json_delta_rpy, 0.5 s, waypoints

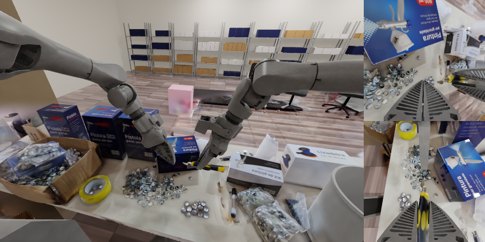R 202 -55 178, 8 36 -93, 97 -22 -1, 26. L 229 59 165, -12 -51 -85, -19 -83 53, 0. Base. Camera -229 25 635, 86 -1 -51, 0 -100 1

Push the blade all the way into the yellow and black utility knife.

{"right": {"position": {"x": 1.4, "y": 0.4, "z": 1.1}, "rotation": {"roll": -0.1, "pitch": -0.3, "yaw": 0.1}, "grip": 0.13}, "left": {"position": {"x": -3.8, "y": -6.4, "z": -1.8}, "rotation": {"roll": 0.0, "pitch": 0.0, "yaw": -0.1}}}
